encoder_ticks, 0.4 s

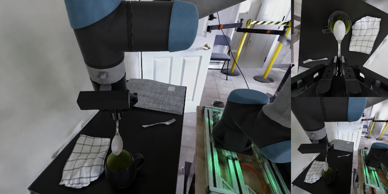R joints -156 -93 111 -110 -108 -88, 396 243 269, 15 -26 -95, 92 38 4, 8. Camera 205 523 533, 28 -79 -54, -95 -32 -3
275,994,3310,795,824,1044,8

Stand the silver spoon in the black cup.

452,1076,3416,516,516,867,0
